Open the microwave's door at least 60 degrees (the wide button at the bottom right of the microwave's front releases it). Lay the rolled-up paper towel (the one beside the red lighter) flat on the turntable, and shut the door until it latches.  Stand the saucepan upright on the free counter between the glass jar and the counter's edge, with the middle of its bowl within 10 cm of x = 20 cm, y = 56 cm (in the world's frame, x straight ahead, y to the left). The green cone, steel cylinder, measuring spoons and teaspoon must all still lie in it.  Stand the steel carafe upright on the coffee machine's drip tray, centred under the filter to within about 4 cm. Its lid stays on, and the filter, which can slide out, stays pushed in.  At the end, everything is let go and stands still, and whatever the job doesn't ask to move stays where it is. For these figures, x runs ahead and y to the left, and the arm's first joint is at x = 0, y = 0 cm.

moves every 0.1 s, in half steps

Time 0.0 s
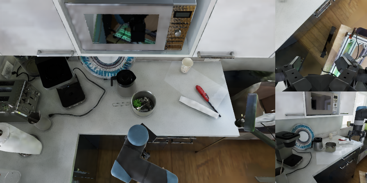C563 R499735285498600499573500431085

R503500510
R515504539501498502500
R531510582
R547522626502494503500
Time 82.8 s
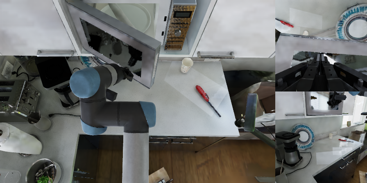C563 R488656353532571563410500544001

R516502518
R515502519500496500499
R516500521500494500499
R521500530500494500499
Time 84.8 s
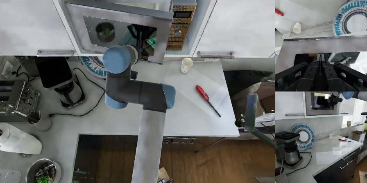C563 R500656376521571567405500530001

R510500523500496500499
R509500521
R508500519500496500499
R506500518
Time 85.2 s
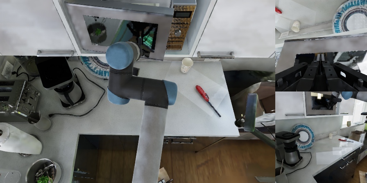C563 R501656379520571568404500528001

R507500515
R508502514500498500499
R507500512
R507502512500496500499
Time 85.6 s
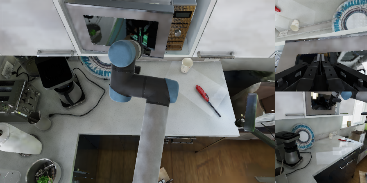C563 R502656382519571568404500527001

R505500509
R505502506
R503500508
R505500509
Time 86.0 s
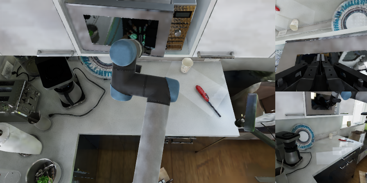C563 R502656383518570569403500526001

R505500509
R503500508
R502502506
R502500506
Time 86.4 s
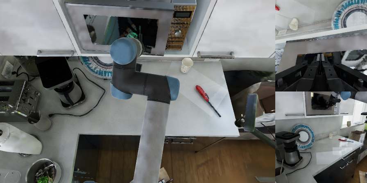C563 R502656384518570569403500526001

R504502505
R503502508
R503502508
R503502508
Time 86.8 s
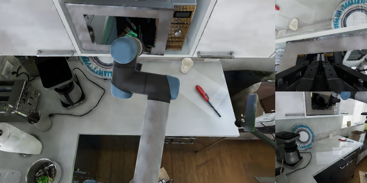C563 R502656385518570569403500526001

R503502508
R503502508
R503502508
R503502508
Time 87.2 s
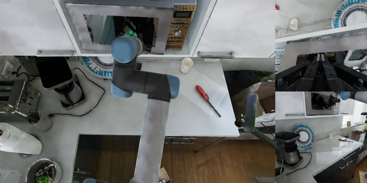C563 R502656385518571568403500526001

R503502508
R502502506
R502502503
R502502503
R502502503
R502502503
R502502503
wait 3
R502502503
hold
hold
R502502506
R503502508
